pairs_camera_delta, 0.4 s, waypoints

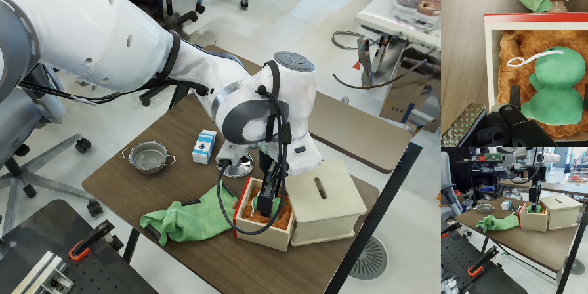R 105 121 828, -4 75 66, 34 -61 71, 57. Camera 805, 0 -65 -76

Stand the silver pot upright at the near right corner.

position x=-10 y=-13 z=-20 rotation rx=-1.2 ry=-1.2 rz=+0.0 grip=-1
